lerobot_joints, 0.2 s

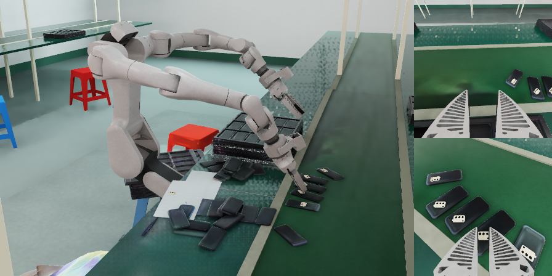R joints 0 -15 -107 -40 89 -40 13, 757 -66 27, 44 30 -85, 57 -82 0, 23. L joints -2 80 88 -110 -112 37 35, 675 336 193, 71 -4 -70, -6 -100 0, 60. Camera 953 -1671 799, -32 88 -34, 94 34 0
{"right_j1.pos": -0.4, "right_j2.pos": -15.0, "right_j3.pos": -107.3, "right_j4.pos": -39.9, "right_j5.pos": 89.3, "right_j6.pos": -40.3, "right_j7.pos": 13.4, "right_grip.pos": 19, "left_j1.pos": -1.5, "left_j2.pos": 80.0, "left_j3.pos": 88.4, "left_j4.pos": -110.3, "left_j5.pos": -112.0, "left_j6.pos": 37.1, "left_j7.pos": 34.6, "left_grip.pos": 50}

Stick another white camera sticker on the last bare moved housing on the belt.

{"right_j1.pos": -0.8, "right_j2.pos": -14.6, "right_j3.pos": -107.5, "right_j4.pos": -39.1, "right_j5.pos": 89.1, "right_j6.pos": -39.9, "right_j7.pos": 13.8, "right_grip.pos": 14, "left_j1.pos": -1.5, "left_j2.pos": 80.0, "left_j3.pos": 88.4, "left_j4.pos": -110.3, "left_j5.pos": -112.0, "left_j6.pos": 37.1, "left_j7.pos": 34.6, "left_grip.pos": 50}
